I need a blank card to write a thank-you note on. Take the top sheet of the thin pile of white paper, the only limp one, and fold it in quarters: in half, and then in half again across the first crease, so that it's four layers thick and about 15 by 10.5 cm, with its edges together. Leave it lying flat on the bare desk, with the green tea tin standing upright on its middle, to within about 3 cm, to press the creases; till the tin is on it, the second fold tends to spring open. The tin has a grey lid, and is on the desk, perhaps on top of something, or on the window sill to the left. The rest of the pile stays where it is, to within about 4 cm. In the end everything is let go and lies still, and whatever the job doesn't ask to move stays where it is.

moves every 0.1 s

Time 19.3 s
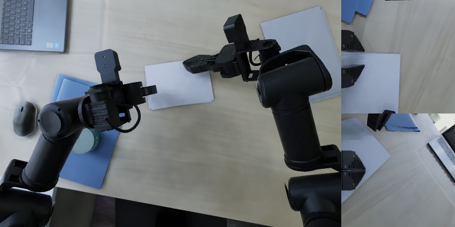C587 R513673298425565510546541579000e583626212 L482674278522595522596474514025e414633201

L503503497
L501501499e490492507
Le490493506
hold
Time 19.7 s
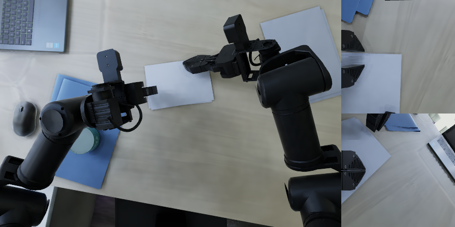C587 R513673298425565510546541579000e583626212 L482674278521595521596476514025e412631202

L502500499
hold
hold
hold
R499503501 L499503500
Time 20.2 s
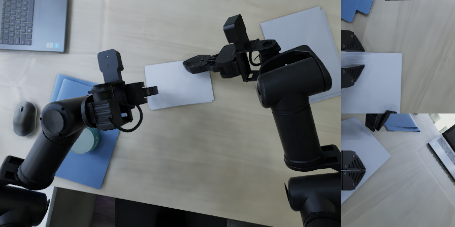C587 R513673298425565510546541579000e582626212 L483674278522595521596475513025e411631203

R498505502 L499506501
R499506502 L498507501499499501500e488491506
R499505502 L498507500e485489507
R500505502 L499505500
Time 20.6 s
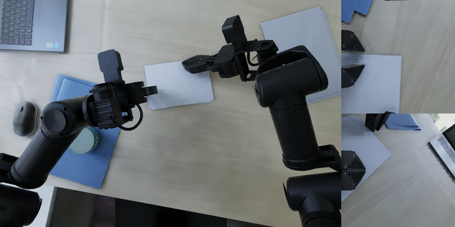C587 R512675299425565510546541579000e582626212 L482677278521596520596476514025e408628204

R500506501 L501506499
R500506500 L500507500e490492504
R500506500 L499505500e488490506
R500507499
